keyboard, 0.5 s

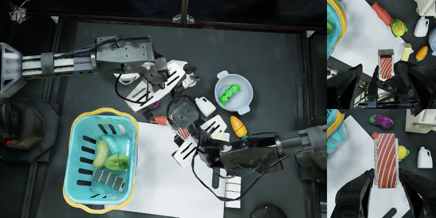R 56 820 181, -37 82 44, 75 -2 66, 36. L 0 763 229, 13 98 -16, 77 0 64, 64. Camera 980, 0 96 29, 100 0 0

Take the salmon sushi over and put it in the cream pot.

R> a7 r9 w5 x10 L> d1
